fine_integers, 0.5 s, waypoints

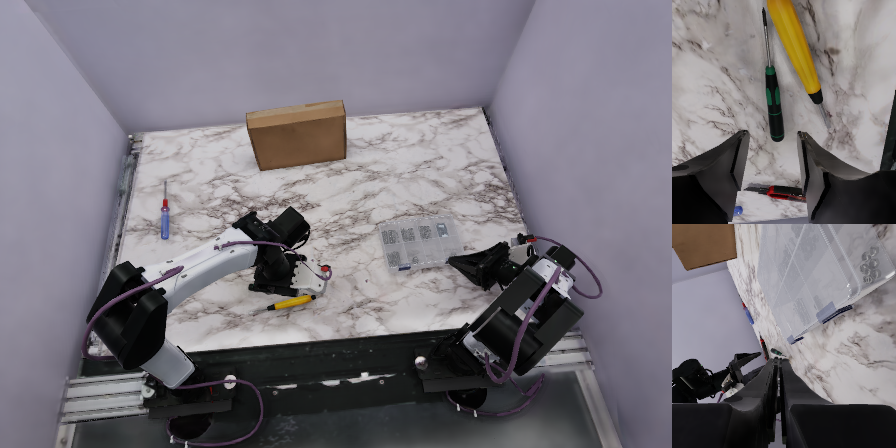R 211 -330 101, 72 52 -45, -39 -24 -89, 0. L 208 108 77, -5 -12 -99, -97 26 2, 40. Camera -129 -25 949, 48 -3 -88, -9 -100 -2
21057,-33021,10079,-18432,9874,-5621,0,20814,10754,7712,18433,-23998,1007,3990

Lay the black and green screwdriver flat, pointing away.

20194,-35204,10353,-18332,10382,-5958,0,21414,13350,6973,19639,-24420,-187,4078
